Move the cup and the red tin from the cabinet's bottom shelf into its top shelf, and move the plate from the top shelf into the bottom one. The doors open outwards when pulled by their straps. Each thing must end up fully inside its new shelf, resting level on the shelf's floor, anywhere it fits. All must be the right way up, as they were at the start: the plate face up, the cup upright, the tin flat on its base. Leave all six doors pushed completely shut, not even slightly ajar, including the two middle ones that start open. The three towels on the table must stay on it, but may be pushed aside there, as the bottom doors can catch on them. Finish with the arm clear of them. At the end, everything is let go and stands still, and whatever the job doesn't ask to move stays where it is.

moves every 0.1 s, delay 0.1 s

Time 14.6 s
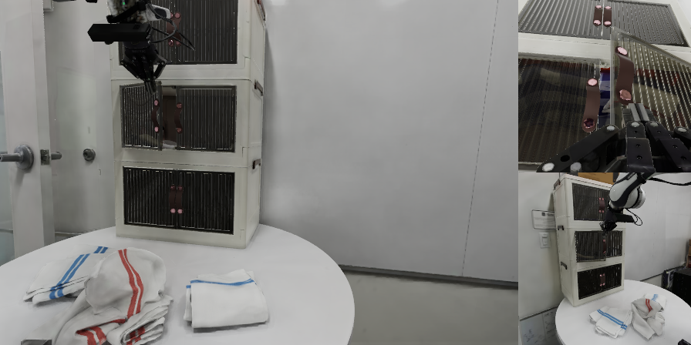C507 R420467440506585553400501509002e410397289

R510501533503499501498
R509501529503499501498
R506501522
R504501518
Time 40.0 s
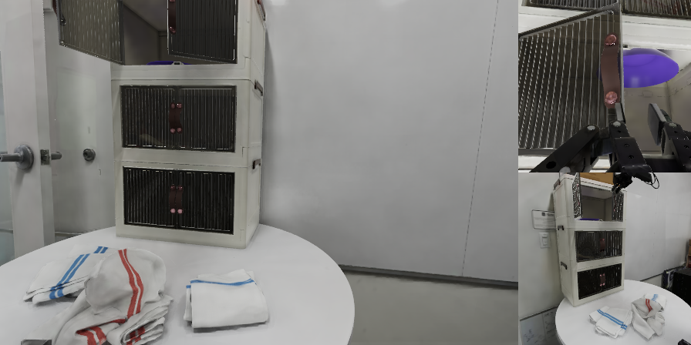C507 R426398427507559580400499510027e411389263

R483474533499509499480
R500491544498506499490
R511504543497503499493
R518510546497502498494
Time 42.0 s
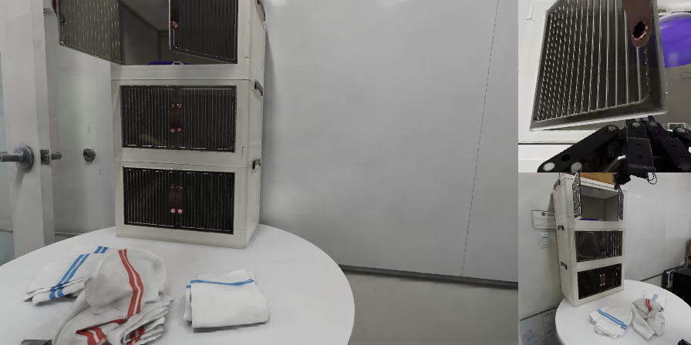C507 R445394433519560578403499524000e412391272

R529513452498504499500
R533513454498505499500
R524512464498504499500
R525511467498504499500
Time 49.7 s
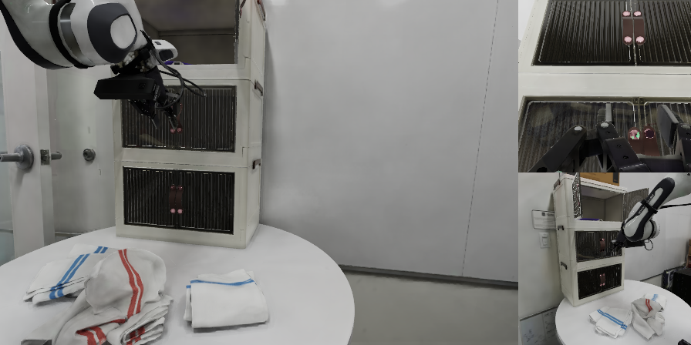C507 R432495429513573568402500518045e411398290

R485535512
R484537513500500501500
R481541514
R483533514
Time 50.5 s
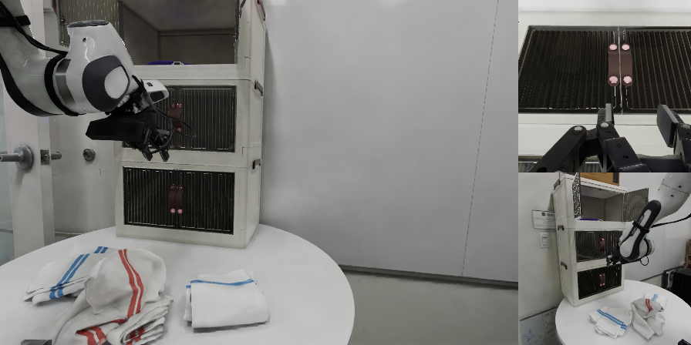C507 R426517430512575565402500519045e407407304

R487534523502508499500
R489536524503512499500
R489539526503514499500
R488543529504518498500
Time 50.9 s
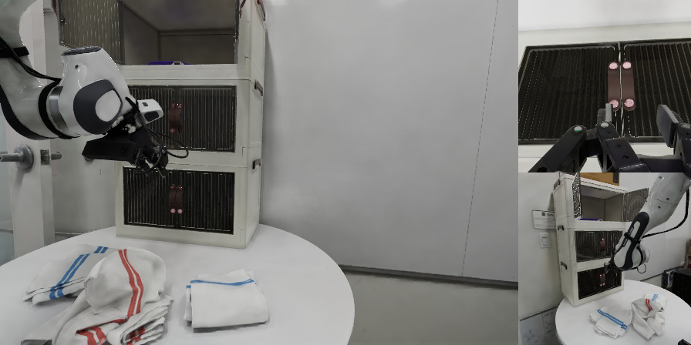C507 R424529432519576563404500529045e397415311

R489543532505521497500
R491531530505517497500
R490527531505516497500
R491523530504516497500
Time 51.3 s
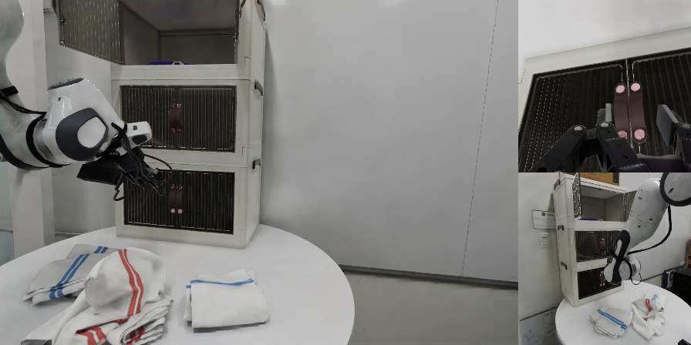C507 R422542435531574560411500546045e380429317

R495520529504516498500
R493511527504511497500
R490509525504508497500
R491508523503508498500
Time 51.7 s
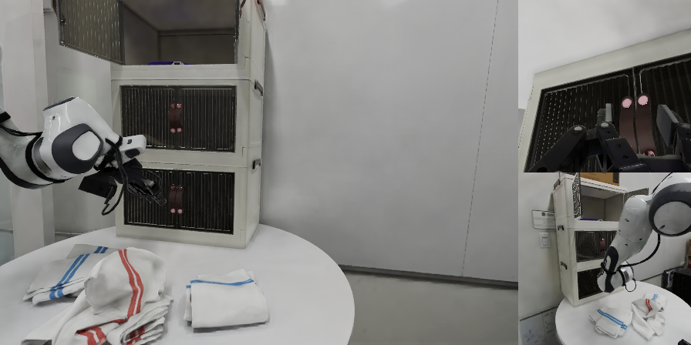C507 R423549438540573555419501559045e369441318

R492506521503508499500
R490504521503507499500
R489503520503506499500
R488502519503505498500
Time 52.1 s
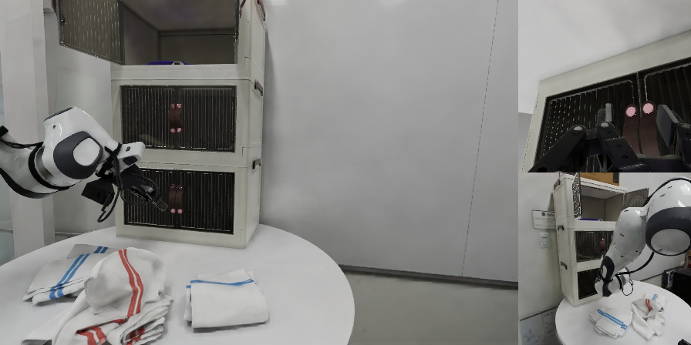C507 R424553440545573552424500565045e364449318

R488502519503505498500
R488501518503505498500
R487498517503503499500
R487495516
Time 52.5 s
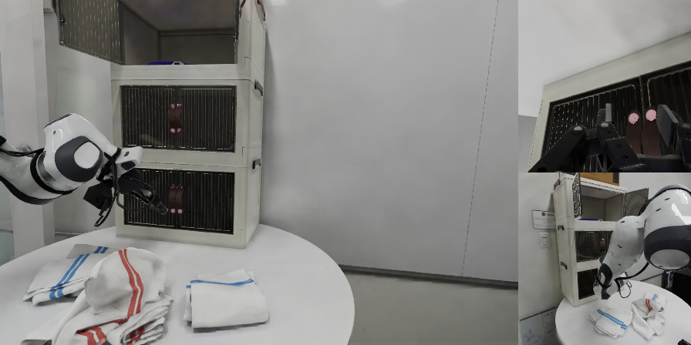C507 R424555441549572550428501569045e361455318

R487493515
R487491514
R487490513
R488492511
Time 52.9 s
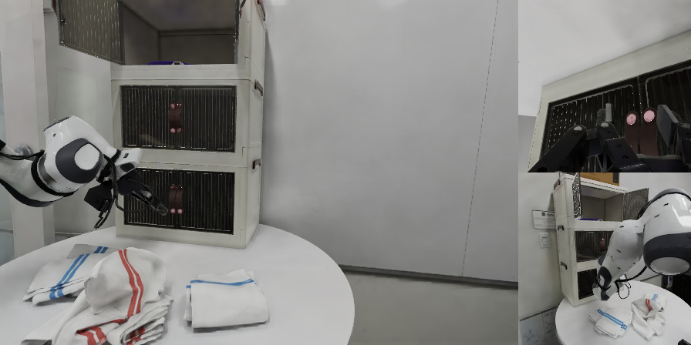C507 R423555443549571551428500570045e360457318

R492496507
R497499503
hold
R503501499
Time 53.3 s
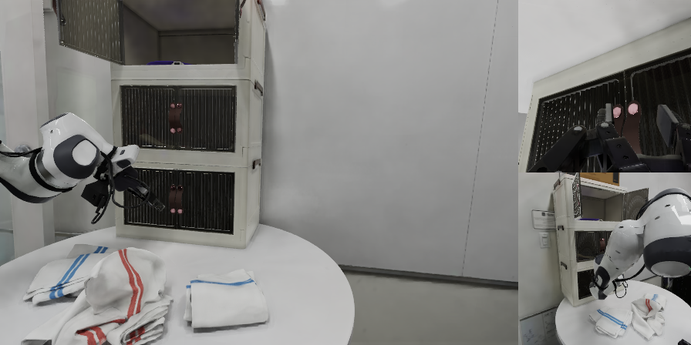C507 R420553445549570552428499569045e359458317

R502500499
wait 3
R503499507
R507499514
R510499520
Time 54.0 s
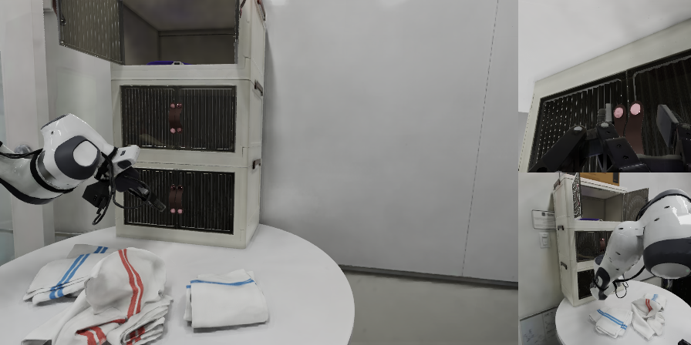C507 R421553445549570552428499569045e360459318

R513501525
R515502522
R514503518
R513503514
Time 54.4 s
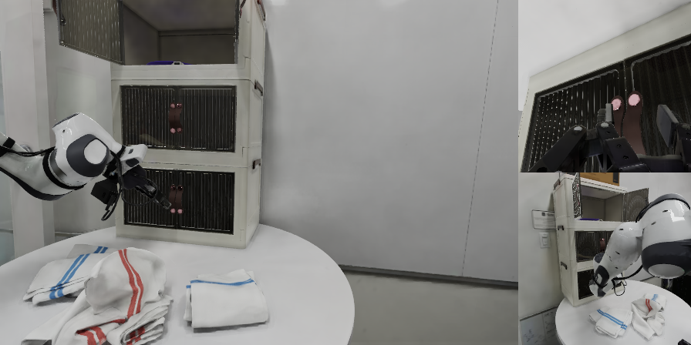C507 R425553451549570552429498570045e363460320

R511504511
R507503509
R505502509
R504501509499497499460
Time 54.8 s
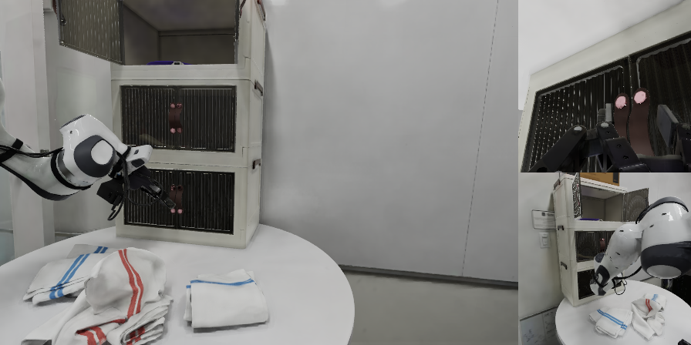C507 R427553451549571551429499571045e365461321

R504501509499497499460
R504501509499497499460
R503502506499498499469
R504503504499498500479
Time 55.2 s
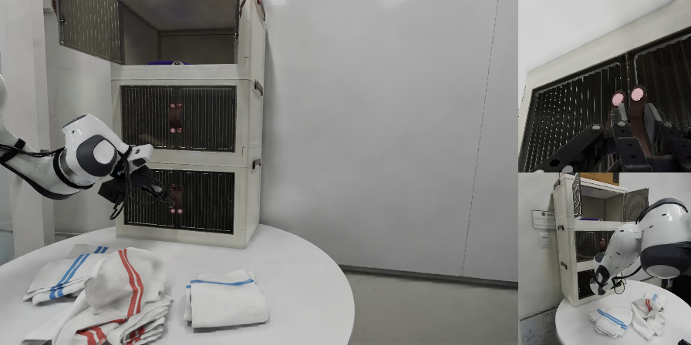C507 R427553453549570552428499570014e365461322

R505502501499499500487
R502503492499499500487
R499503484499499500487
R493503474
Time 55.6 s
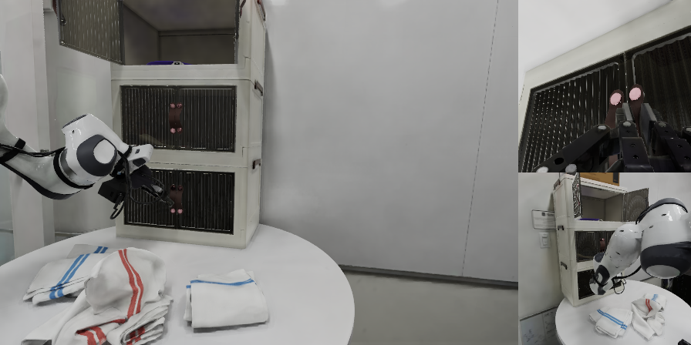C507 R427553453549570552428499570012e365461322

R488503464
R482503456498502500490
R478503452498504501490
R476503453498506502490
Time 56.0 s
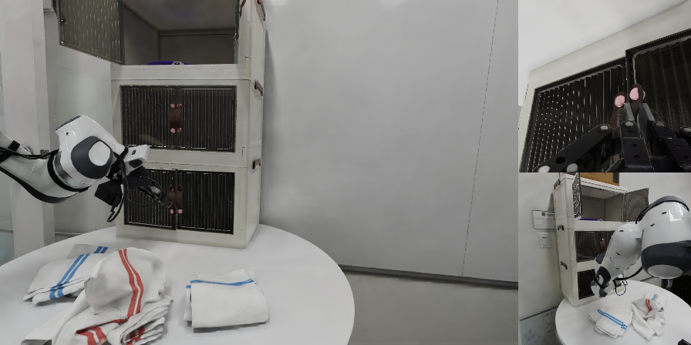C507 R425553448550569552428500570010e362460319

R478503462498505502490
R478503468498505502490
R479503472498506502490
R479503475498506502490
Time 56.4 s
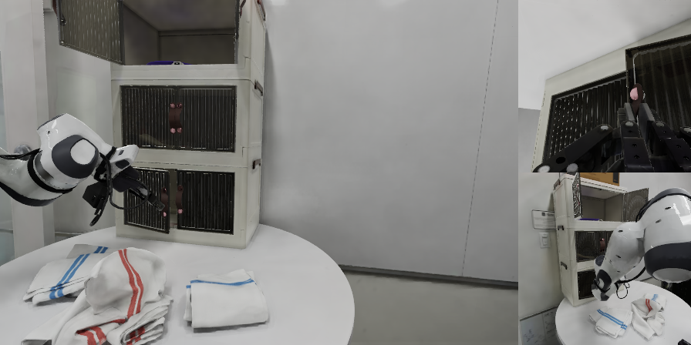C507 R423553441553569549432500573010e356459315

R480503477499505502490
R480503479499505502490
R481503481500504502491
R481503482500504502491
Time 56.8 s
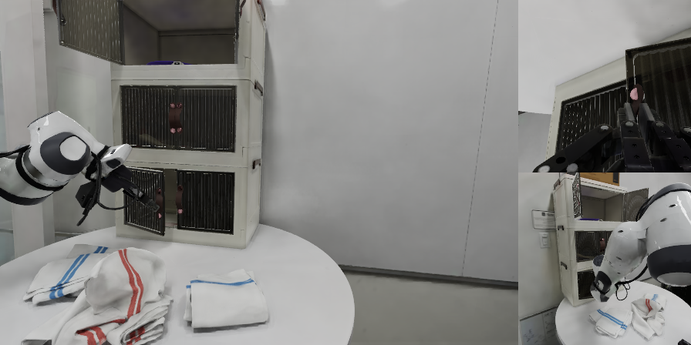C507 R420553437555570546435500576010e353459312

R482503484500504501491
R484503487500503501491
R486503489
R487503491
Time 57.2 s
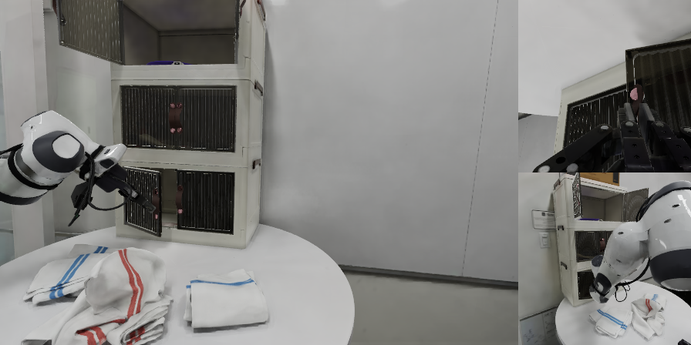C507 R419553435556570544438501578010e351459310

R488503492
R488503492
R488503493
R490503495
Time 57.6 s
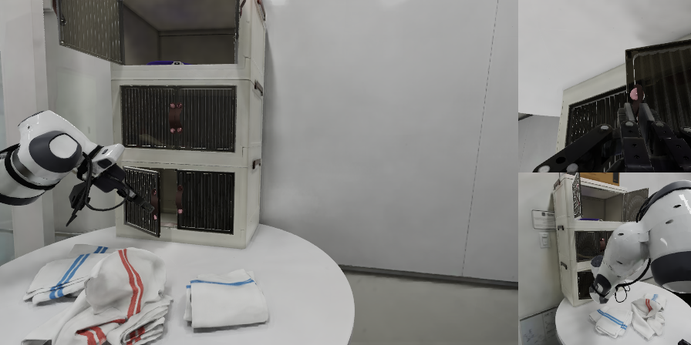C507 R418553434556570544438500578010e350459309

R491503497
R493503498
R493503499
R493503499
R493503499
R493503499
R493503499
R493503499
R493503499
R493503499
R493503499
R493503499500500501531
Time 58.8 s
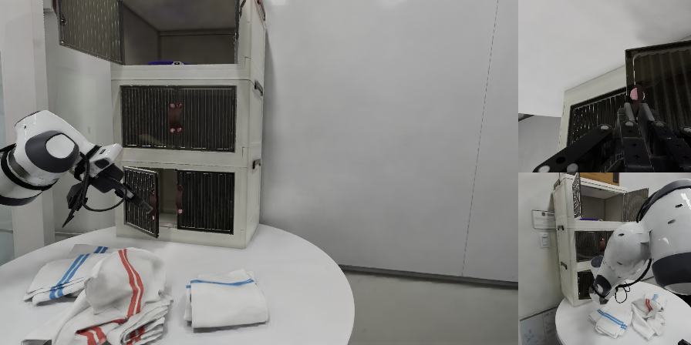C507 R418553434556570544438500579010e349459308

R493503499500500501531
R485496491500497502529
R482487483500495501519
R492479481498489502509
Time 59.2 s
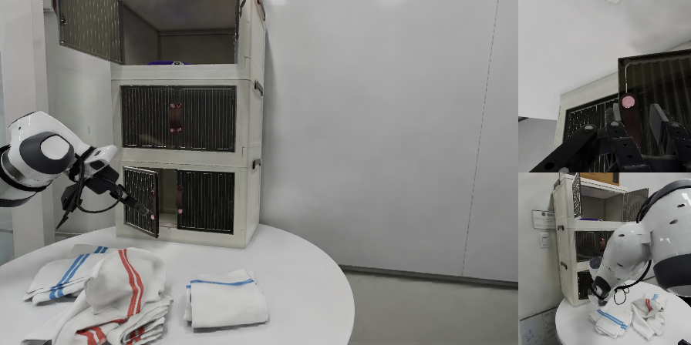C507 R412554433555570545436500577040e348458307

R503473481497482502500
R512471482495478504500
R517469483494475505500
R518466486493474506500
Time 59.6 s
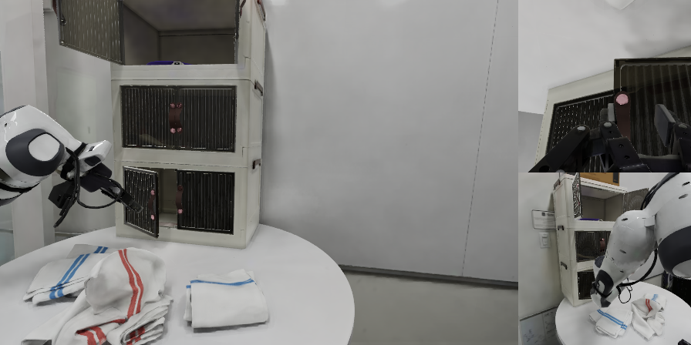C507 R412551429547571552423504564041e354447308

R515461487494472507500
R517455490494471507493
R520450492495471506493
R527445495496471505486
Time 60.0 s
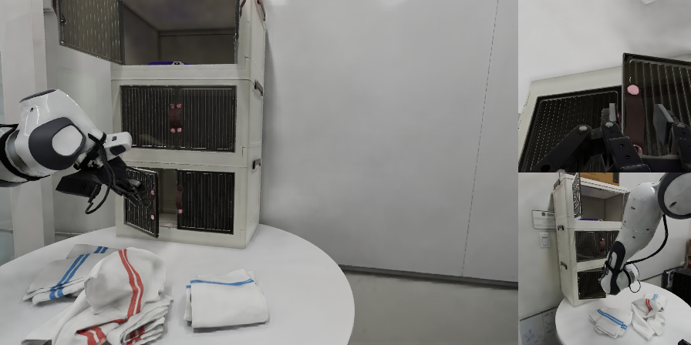C507 R417545429529578556410503543033e378427313

R530445495497471504491
R523456493499478502493
R522463493498479501490
R512475491497484500490
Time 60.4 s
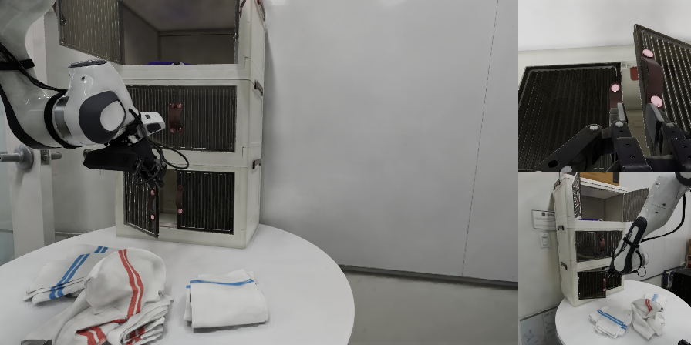C507 R427532431513579559402500522022e406414311

R511479494496482500493
R512481495497485500500
R511487510498488499493
R510494525499492498493
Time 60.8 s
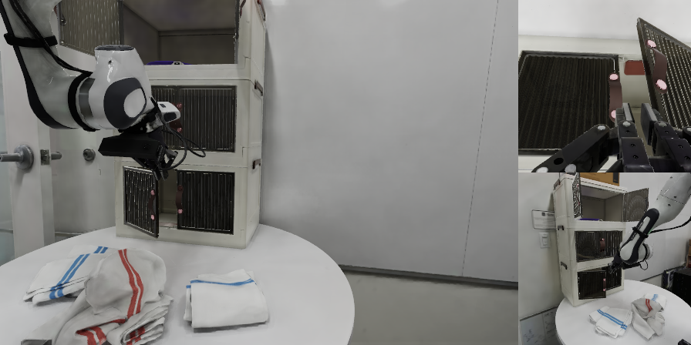C507 R430526431504581558400498509014e419411308

R504500530499494498494
R498507539499495499494
R499512545499496499493
R502513542499496499495
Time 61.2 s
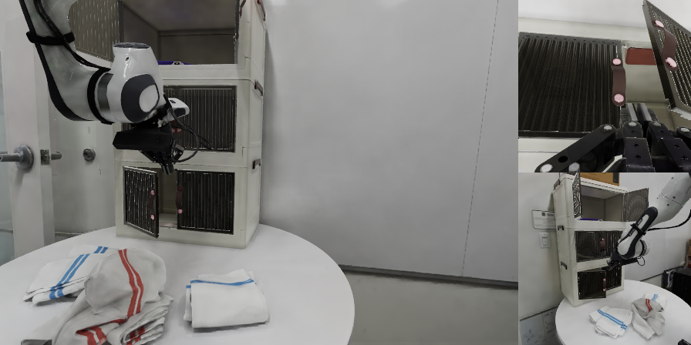C507 R431525440502582558400498507000e423414310

R503512531500497498500
R502510519500497498500
R486509510500497497500
R471508506499497497500
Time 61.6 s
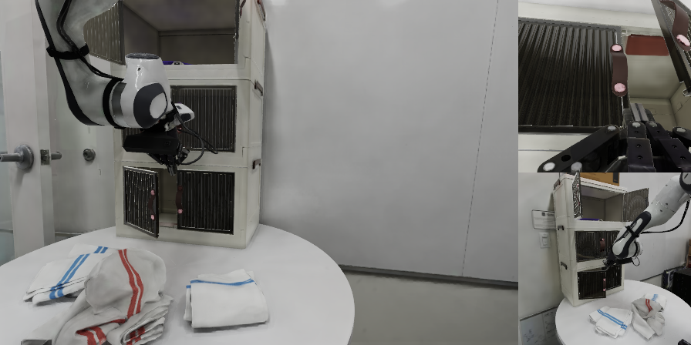C507 R431527448501581558400497506000e423419314

R469506504499497497500
R467507497
R469508490
R476508476499499498500
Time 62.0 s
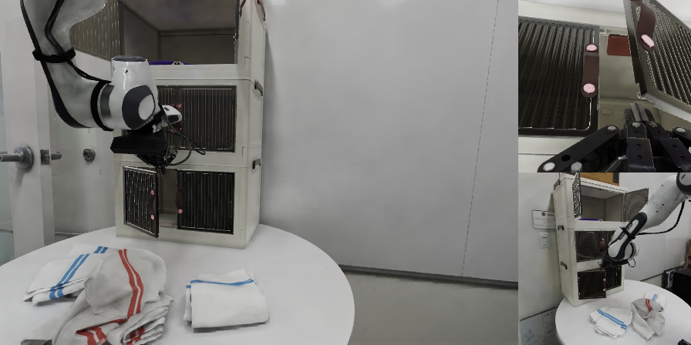C507 R419528449500582557400498503000e418419316

R479507463498498498500
R485503458498497498500
R483499454498496498500
R478496452497495498500
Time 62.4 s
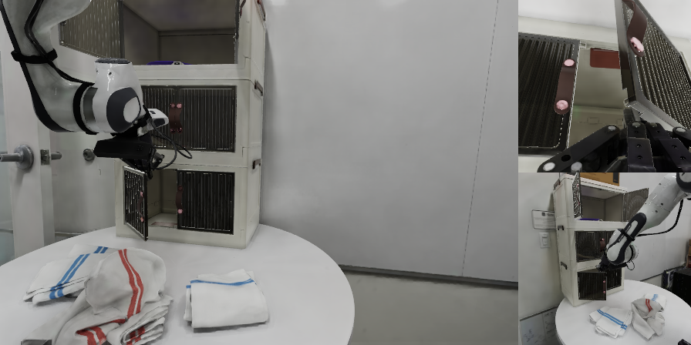C507 R412531442499583556400498501000e414417314

R475496453498495498500
R467496457498493498500
R462496460498493498500
R458496462498492498500
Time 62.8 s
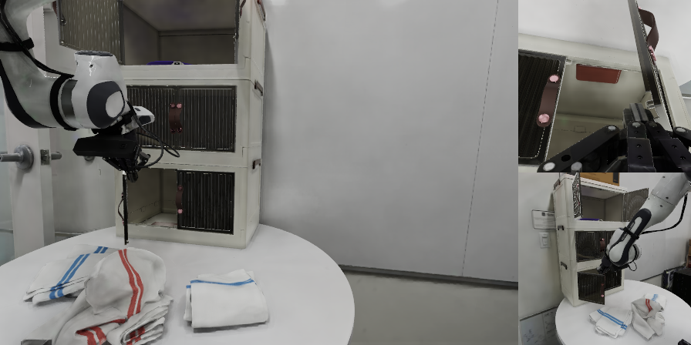C507 R403531433497585553400499495000e411413310

R470496470498494499500
R469496474499494499500
R468497478499494499500
R462498479498492498500
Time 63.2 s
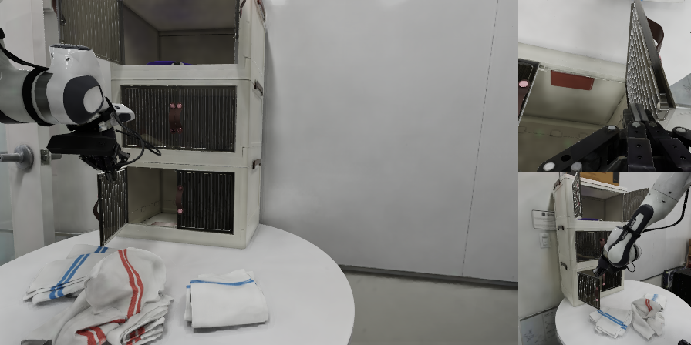C507 R391531428493586551401499489000e408410308

R467498481498494498500
R465498485498493498500
R464498489499493498500
R461498492499493498500
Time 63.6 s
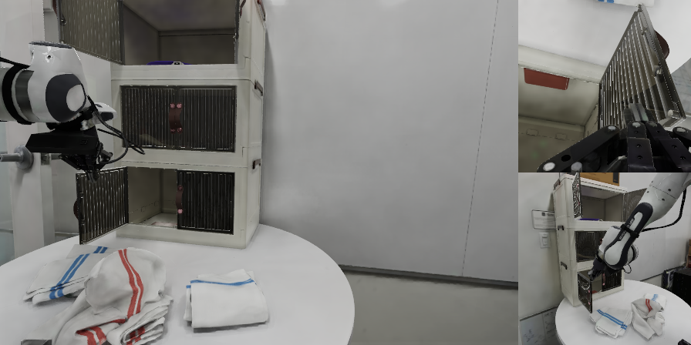C507 R379531426490586550402499482000e404410308

R469498494499494499500
R487504503500498499514
R506511511501501499506
R527517515502505498512
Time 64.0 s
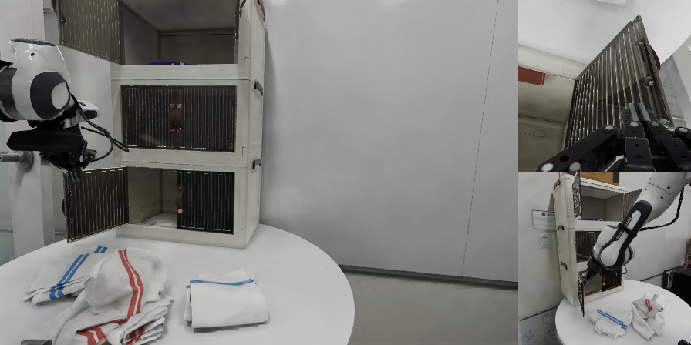C507 R371530426488586550402498478012e402411308

R540521516503507498500
R546522516504507499506
R537517513504506499500
R536516512504506500508
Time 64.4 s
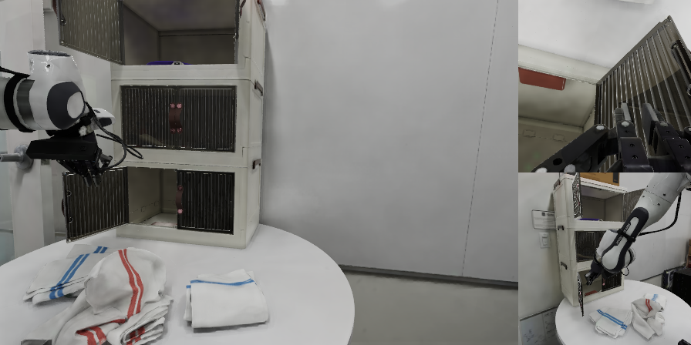C507 R383535430492585551401500485015e403414311

R538515513504506500509
R543516514504507500507
R537514512504506500500
R539515513504507500509
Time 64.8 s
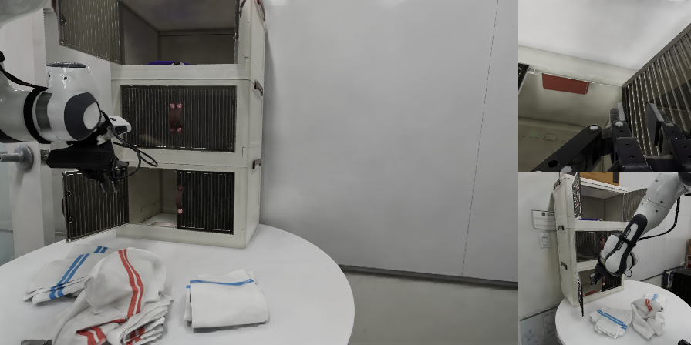C507 R394539433496584553400501492024e406417314

R539516513505507500509
R543517514505508500506
R537515512504506500500
R539515513504507501509
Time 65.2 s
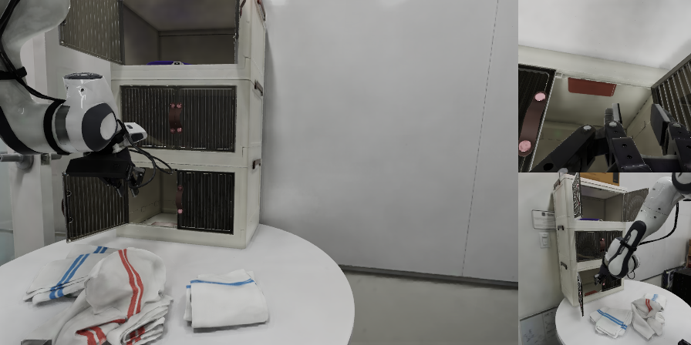C507 R405543436500583556400501499033e408421318

R540515514505507501509
R543516514505508501507
R537515512505507500500
R534514511504506500508
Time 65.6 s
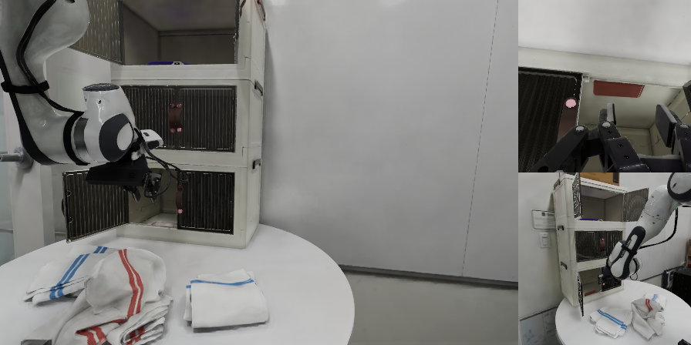C507 R416547439504582557400501506042e412425320

R528512511504505500508
R525510510504505500506
R523508509504504500500
R520507508504504500500
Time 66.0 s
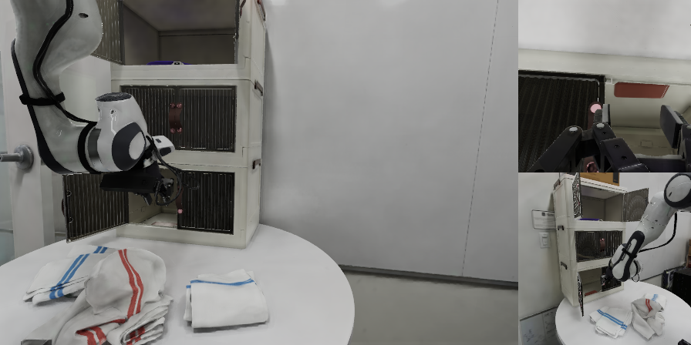C507 R423550441507581558401501510051e414429323

R517506506503503500500
R516506505503503500500
R514505505503502500500
R514505504503502500500
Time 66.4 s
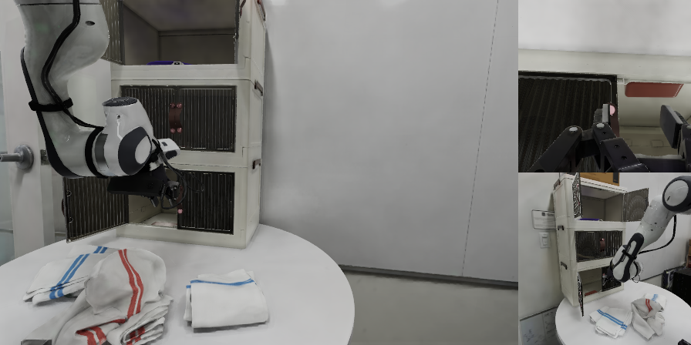C507 R427551442508580559401500513051e415431324

R514505504503502500500
R512504504503502500500
R509503503503501500500
R506502502
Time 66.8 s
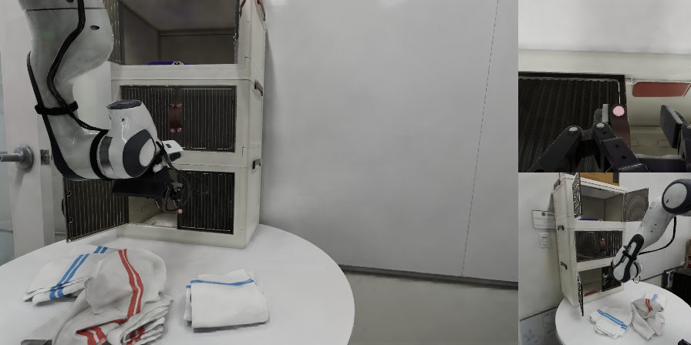C507 R430552443509580559401500514051e416432324

R505502501
R504501501
R504501501
R504502500
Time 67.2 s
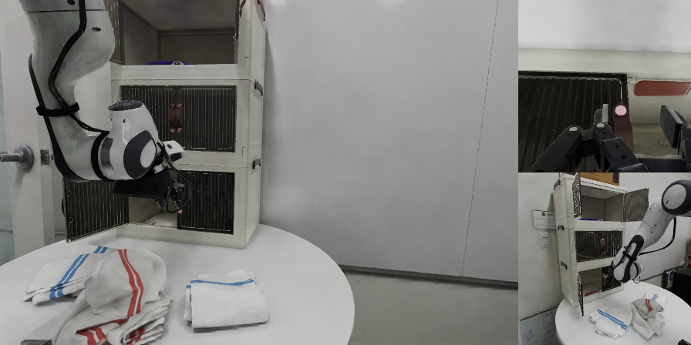C507 R430552443509579560401500515051e416433324

R503502500
hold
hold
R498499500
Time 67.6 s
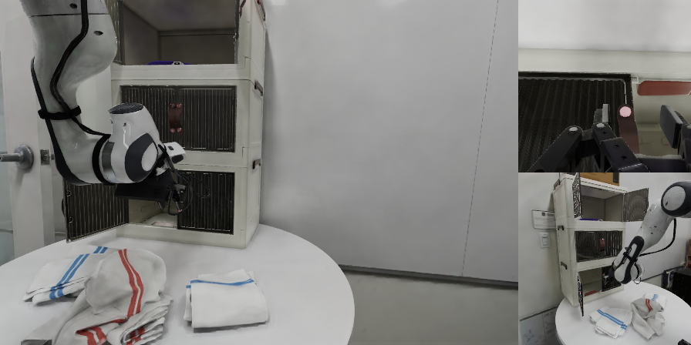C507 R431553443509579561401500515051e417433325

R498499500
R498499500
R498499500
hold
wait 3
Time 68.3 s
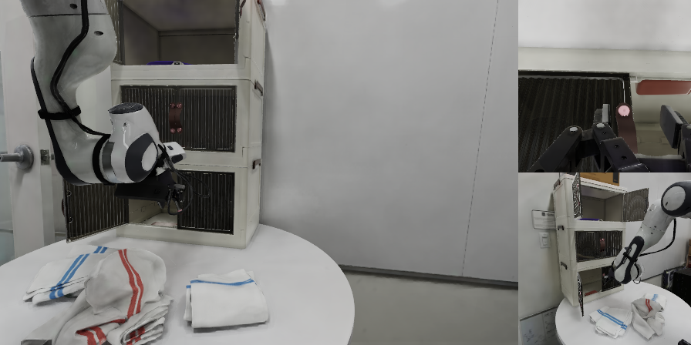C507 R431553443509578561401500515051e417433325

hold
R502500508
R504500516
R506501524
R507504528
R507506527
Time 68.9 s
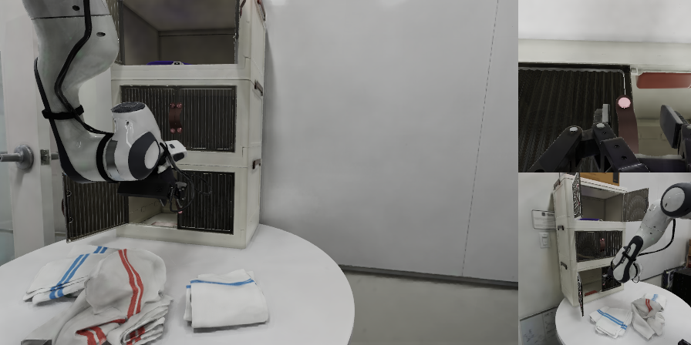C507 R432551448509578562401500515051e417435326

R506507525
R504507518
R502506511
R501506506498500500460
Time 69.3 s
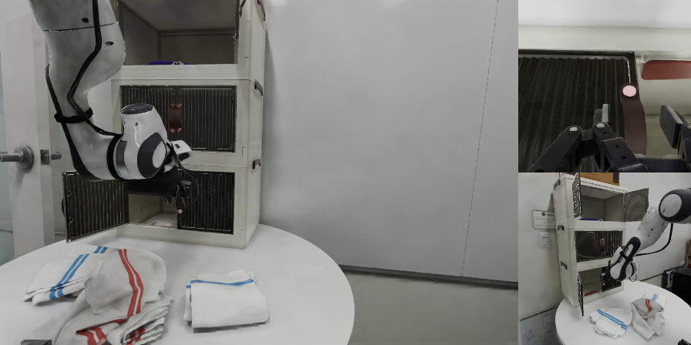C507 R433552454509578562401500515051e418438327

R500505503498500500460
R500504503498500500460
R500503503499499500464
R500501504500499500474
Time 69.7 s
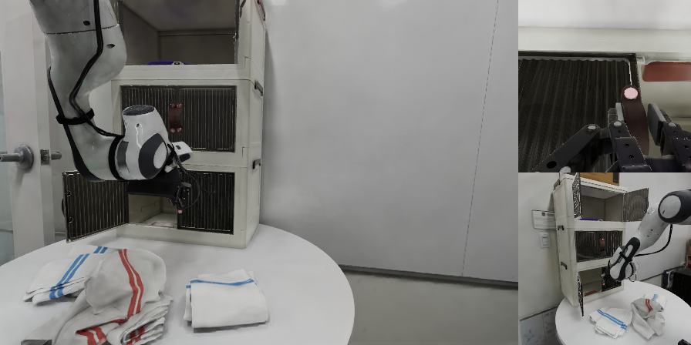C507 R433553453509579561401500515021e418439327

R500501504500499500480
R499501495499497500480
R499501486499494500480
R500501474498490500490
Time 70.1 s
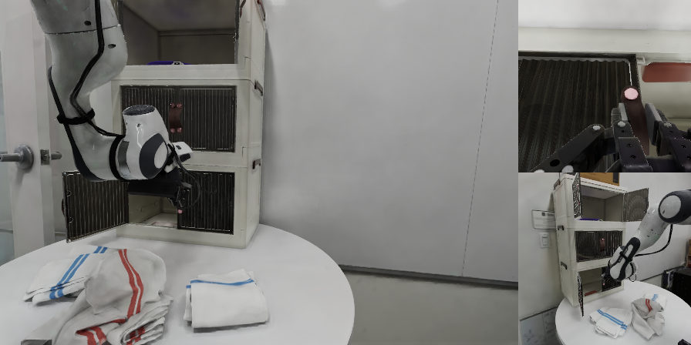C507 R433553453508579561401499514021e421439327

R500501462497487500490
R502502453497486499490
R504502449496487499490
R506502450496489498490
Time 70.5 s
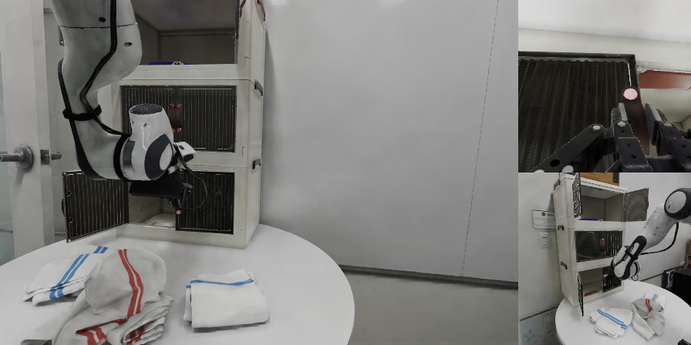C507 R433553448500579561400498502021e429437324

R506501458496492498490
R507501462497494498490
R508501465497494498490
R509501467497495498490
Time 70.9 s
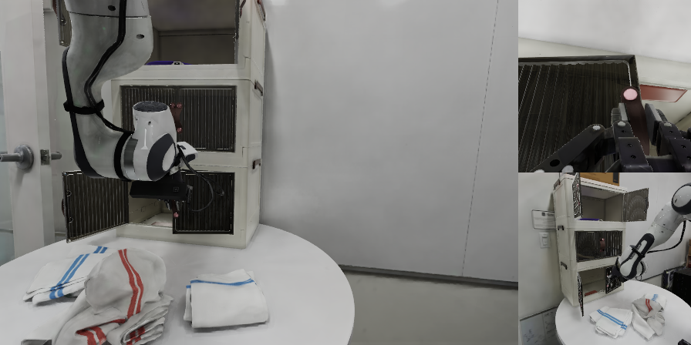C507 R433553442496580560400499495021e435434320

R509501467497495498490
R510501468497496498490
R510501468497496498490
R510501468497497499490
